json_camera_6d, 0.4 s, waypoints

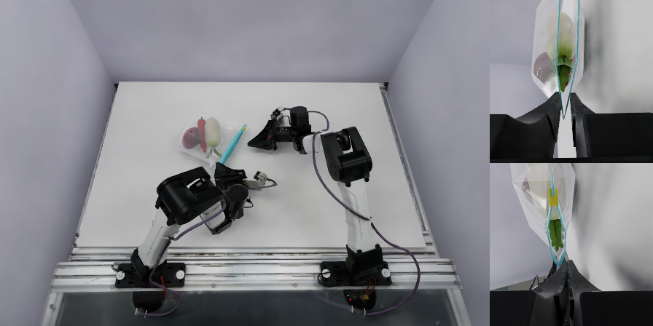R 23 -75 1109, -95 -2 30, 24 56 79, 1. L -83 12 1050, -9 -79 60, 23 57 79, 11. Camera 967, 0 -50 -86
{"right": {"position": [0.023, -0.075, 1.109], "rotation": [0.185, -0.827, 0.532, 0.239, 0.563, 0.792], "gripper": 0.001}, "left": {"position": [-0.083, 0.012, 1.050], "rotation": [0.968, -0.210, -0.133, 0.233, 0.574, 0.785], "gripper": 0.011}}

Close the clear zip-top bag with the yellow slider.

{"right": {"position": [-0.008, -0.052, 1.082], "rotation": [0.195, -0.905, 0.379, 0.215, 0.416, 0.884], "gripper": 0.000}, "left": {"position": [-0.083, 0.012, 1.050], "rotation": [0.968, -0.212, -0.135, 0.234, 0.572, 0.786], "gripper": 0.027}}
